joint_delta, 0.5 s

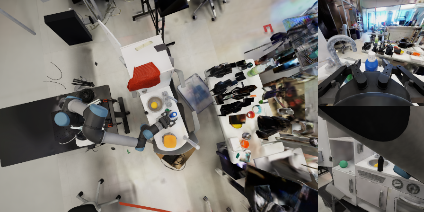R joints -209 -33 66 -182 -41 -25, 921 -146 180, 86 38 -34, 41 -91 1, 70. Camera 787 -155 1200, 2 11 -99, 98 -20 0

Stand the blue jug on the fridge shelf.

R501502497504500500460
